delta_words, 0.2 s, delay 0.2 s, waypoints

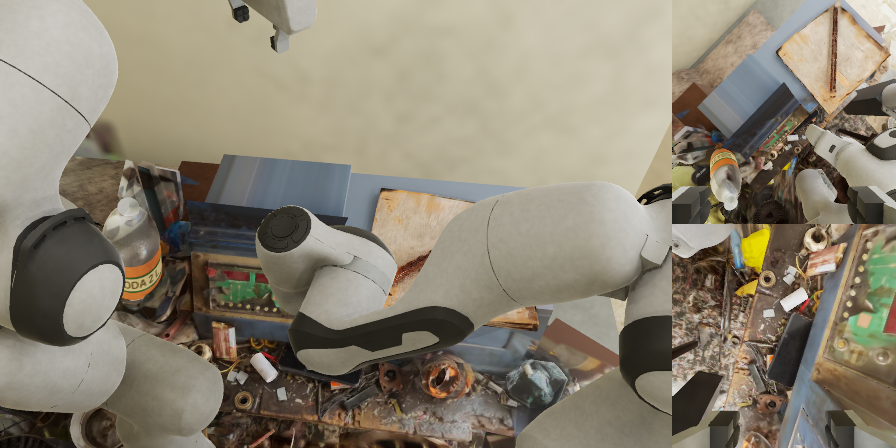R -36 810 572, 10 97 22, -15 -20 97, 48. L -97 378 713, 0 100 3, 61 2 -79, 77. Camera 1090, 0 72 69, 100 0 0

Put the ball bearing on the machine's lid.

R left 100 down 130 tipnear 5 ccw 42 tipright 4 open 7 L right 4 up 4 away 2 tipnear 2 cw 2 open 1
